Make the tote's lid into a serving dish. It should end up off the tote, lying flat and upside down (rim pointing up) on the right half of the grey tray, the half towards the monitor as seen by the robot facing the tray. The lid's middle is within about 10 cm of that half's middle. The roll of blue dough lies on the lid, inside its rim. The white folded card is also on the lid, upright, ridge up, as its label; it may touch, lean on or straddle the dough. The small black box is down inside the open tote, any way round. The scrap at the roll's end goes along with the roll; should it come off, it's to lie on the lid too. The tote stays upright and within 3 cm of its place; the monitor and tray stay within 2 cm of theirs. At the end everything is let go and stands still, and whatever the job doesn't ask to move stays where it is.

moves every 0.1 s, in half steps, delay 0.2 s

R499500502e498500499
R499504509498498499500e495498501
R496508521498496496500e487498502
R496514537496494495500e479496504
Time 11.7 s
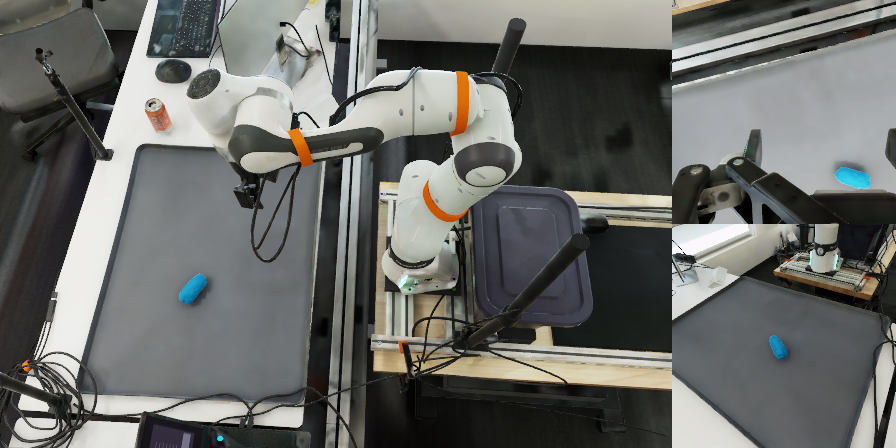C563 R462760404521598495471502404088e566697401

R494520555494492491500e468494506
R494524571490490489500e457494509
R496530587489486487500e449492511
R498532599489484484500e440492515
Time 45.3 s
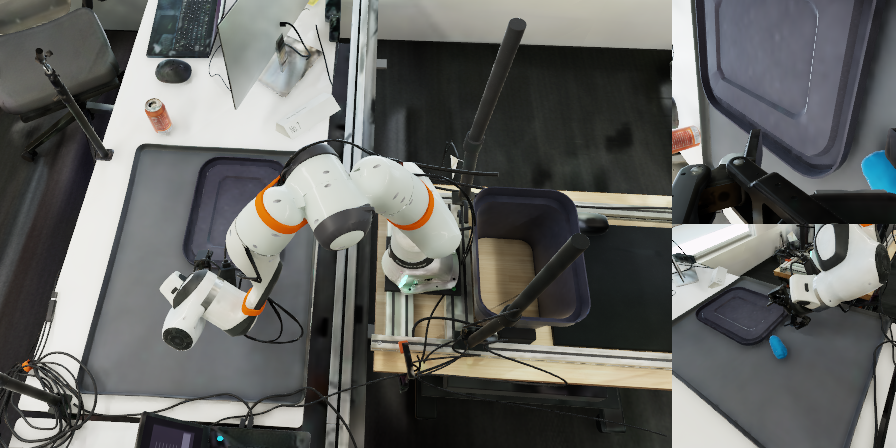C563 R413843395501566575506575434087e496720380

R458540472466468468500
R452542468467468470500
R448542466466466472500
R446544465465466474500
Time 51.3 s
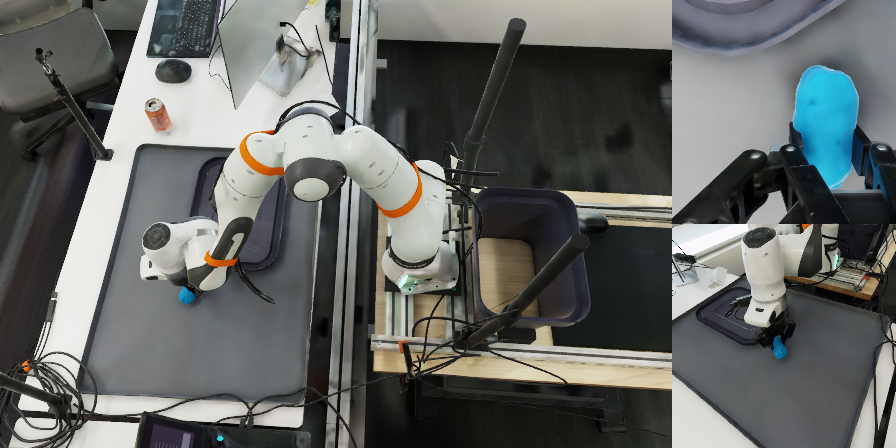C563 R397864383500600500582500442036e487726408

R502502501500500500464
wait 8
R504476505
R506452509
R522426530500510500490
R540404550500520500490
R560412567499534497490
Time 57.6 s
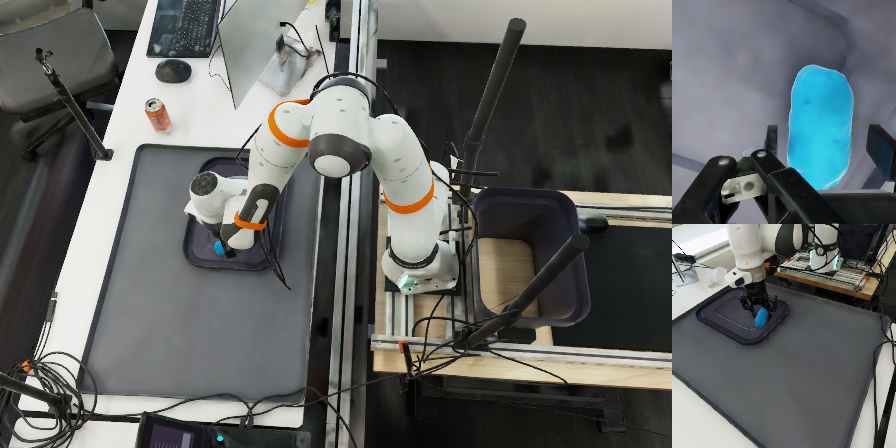C563 R421860417501600499534499406066e503711414

R541434574486514501500
R554460592484516500500
R562488594482516499500
R550502568487510499500
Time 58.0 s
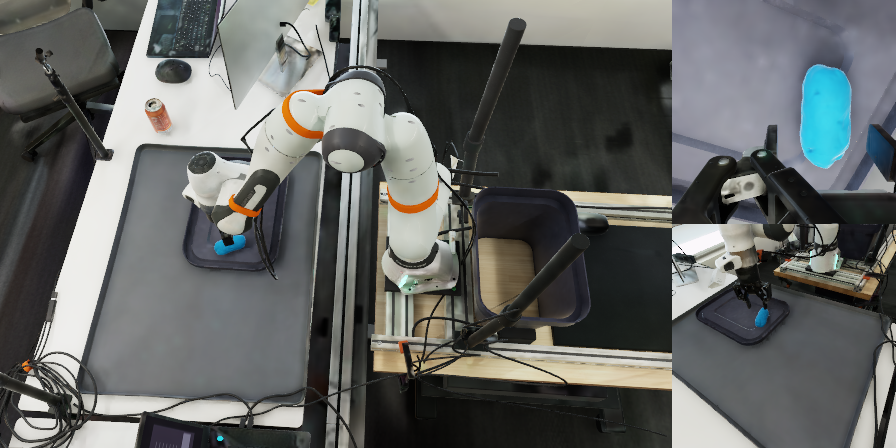C563 R422849423501600494529494404066e510707415

R547508561487512499500
R547506561487512499500
R551504573484514500500
R543502564488512500500
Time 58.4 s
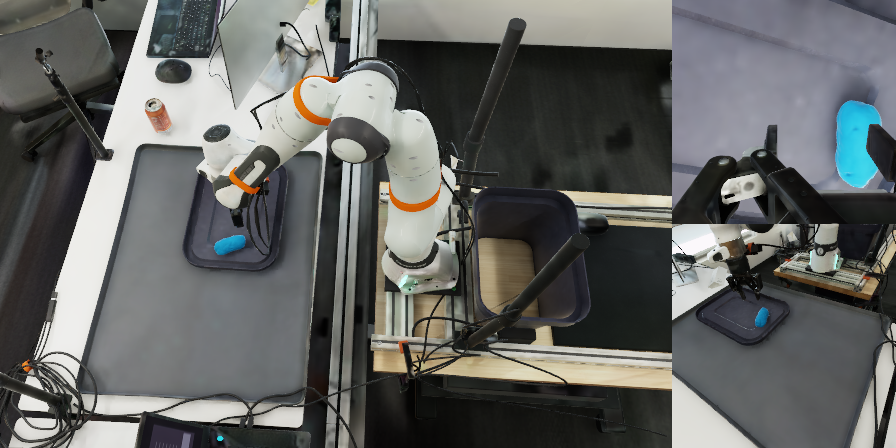C563 R429848435501599485522485404066e514705419

R544502569487514499500
R545500572485514498500
R546500582482516499500
R536500571487514499500
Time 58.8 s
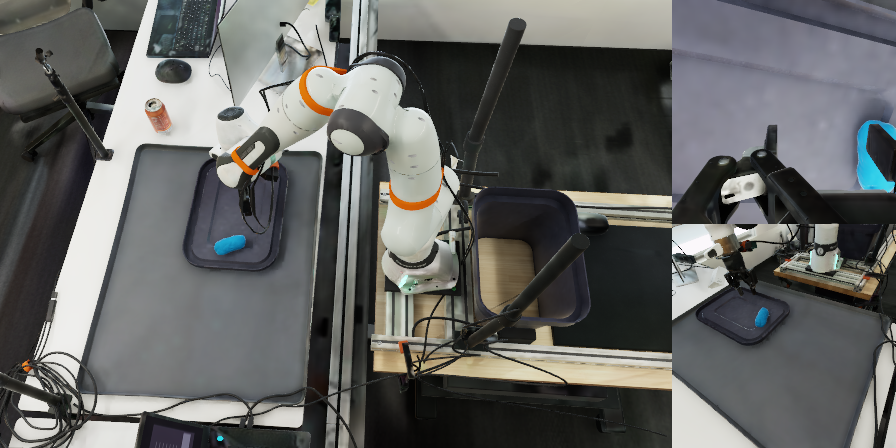C563 R435848444501597477516477404066e516705422

R535502577487514499500
R535506577485514498500
R539508587483516497500
R530512574487514499500
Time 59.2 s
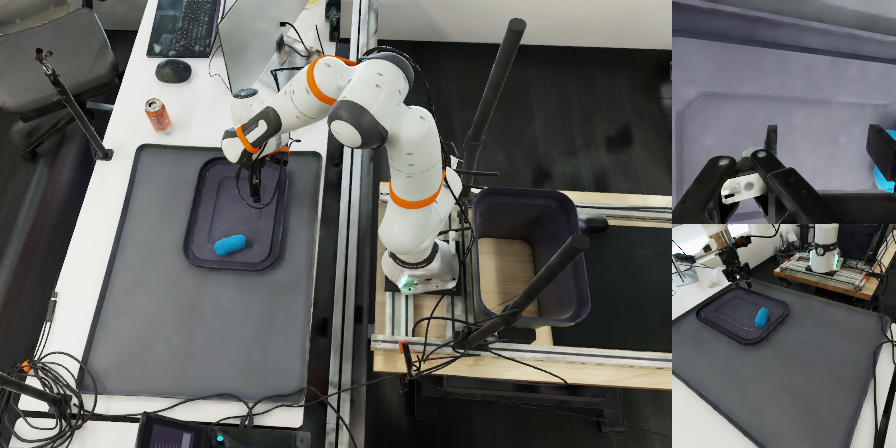C563 R441847454499595469509469405066e518706426

R532516578487514499500
R533518581485516498500
R539518589482518496500
R530518577486514496500
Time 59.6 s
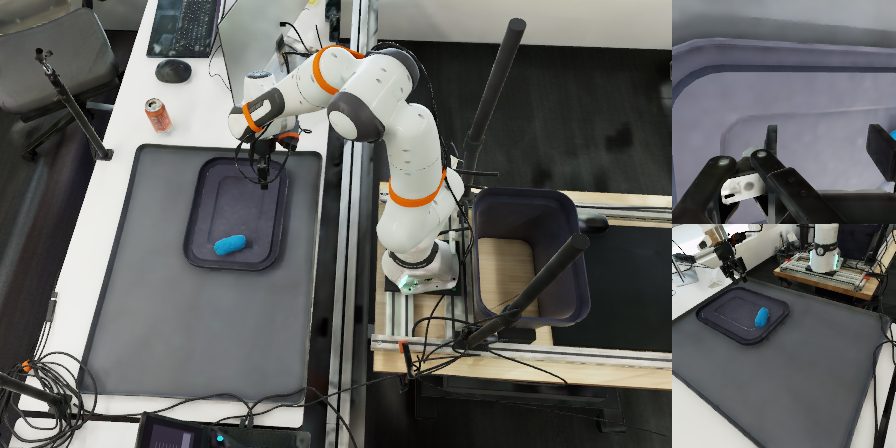C563 R447846464497592462502462408066e519707431

R533518581485516498500
R533518584485516498500
R538518591483518497500
R532520578488514497500
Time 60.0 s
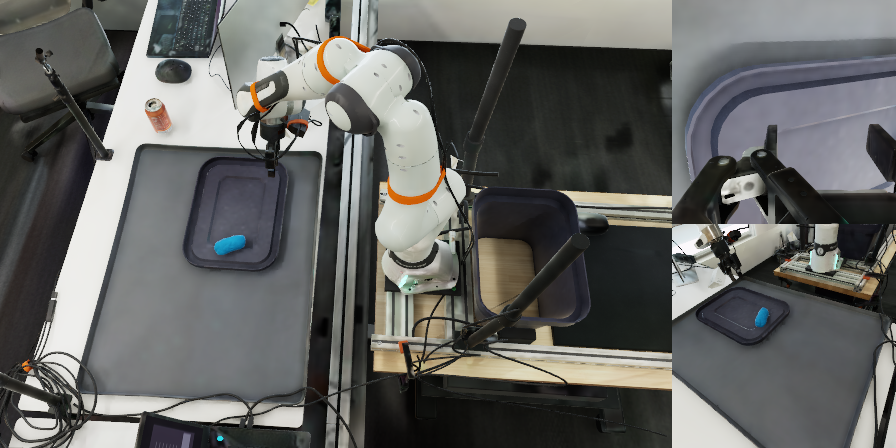C563 R452845473494589455495454411066e519709436

R534520582487516499500
R537520586485518498500
R542518593483520497500
R535520580488516497500
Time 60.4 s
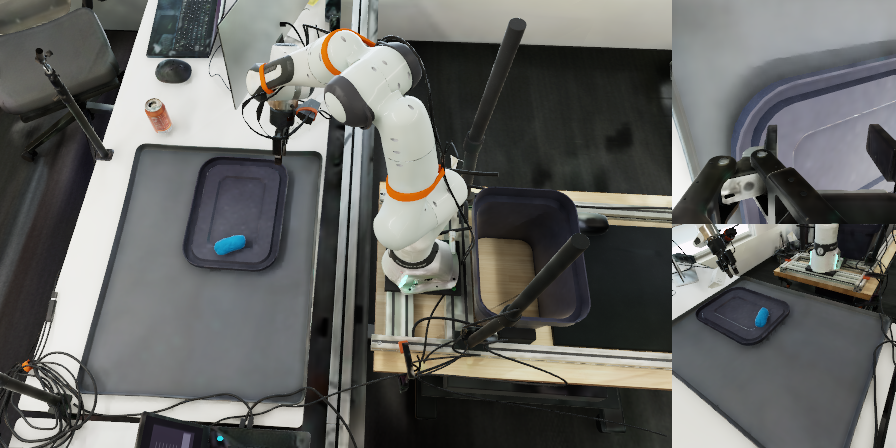C563 R457845483491585449489448415066e519712442

R538522584488516497500
R540522585487518499500
R543520594485522498500
R538520579488518497500
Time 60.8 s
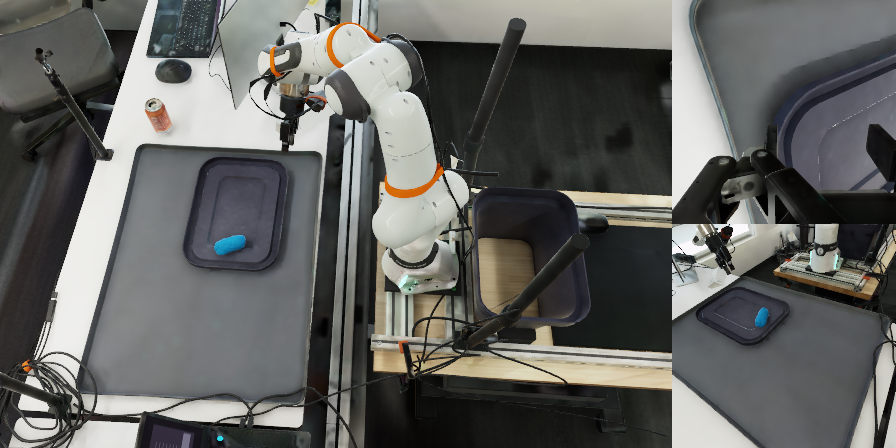C563 R462844494486581444482442420066e520716449

R541522583488518497500
R543522587488520497500
R547520596487524499500
R540522581489520498500
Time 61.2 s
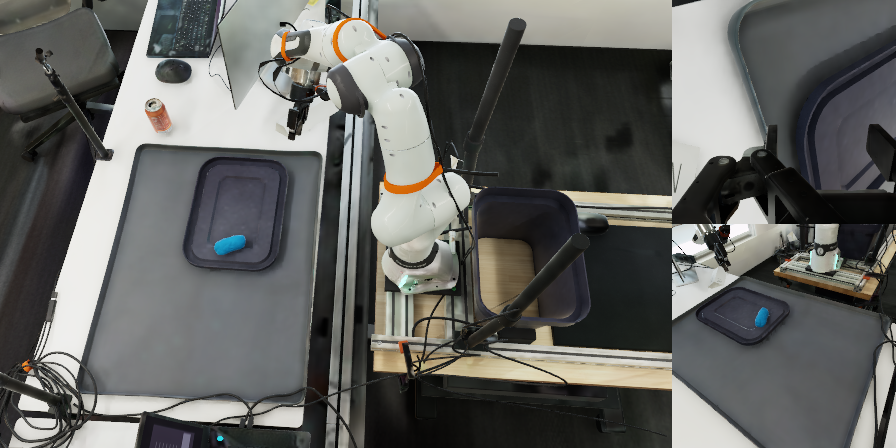C563 R467843504480577440477437426066e521721455

R542522584489522498500
R545520588488524497500
R549518596488528497500
R543520580489524495500
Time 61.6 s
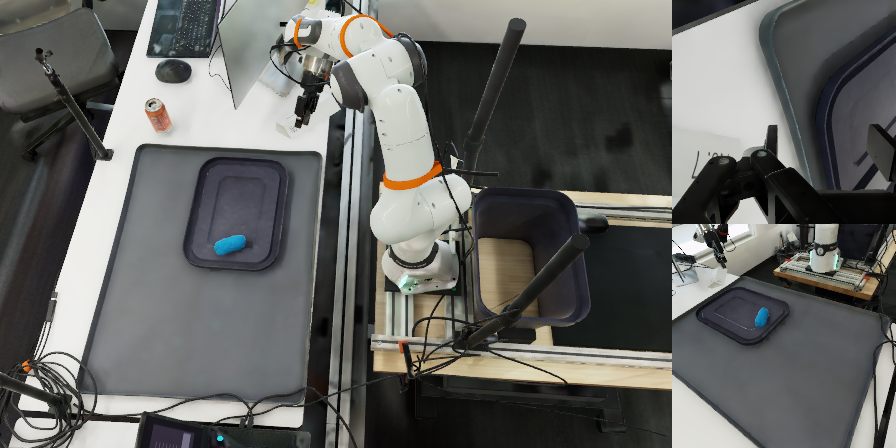C563 R472843514472573438472432432066e524726461

R545522584490526497500
R546520586490530497500
R549518596490534497500
R544520578491528495500
